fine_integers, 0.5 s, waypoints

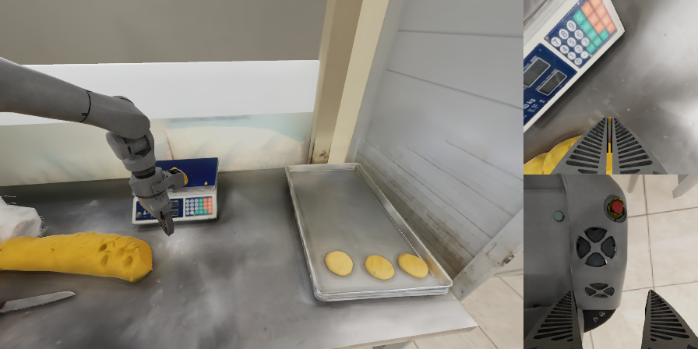R -23 -230 -401, -2 0 -100, 0 -100 0, 119. L 518 329 82, 0 0 -100, -63 -78 1, 5. Base. Camera 55 23 648, 81 -1 -59, -1 -100 0
-2257,-22997,-40136,-31369,-9,352,11932,51756,32878,8219,29588,-10405,-17,493,0,0,0

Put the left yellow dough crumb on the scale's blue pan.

-2254,-22994,-40146,-31369,-9,351,11922,66187,28944,14330,30842,-5541,4519,406,-14,5,-4
